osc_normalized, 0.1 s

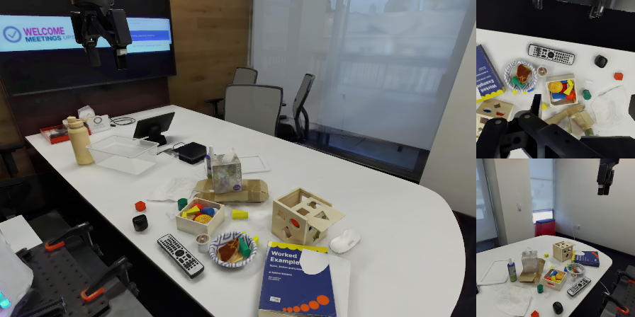R 315 -19 590, 3 0 -100, -10 99 0, 88. Camera 34 -595 659, 70 57 -43, 63 -78 -1

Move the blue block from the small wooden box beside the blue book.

[0.079, 0.004, -0.139, -0.007, 0.022, 0.090, -1.00]
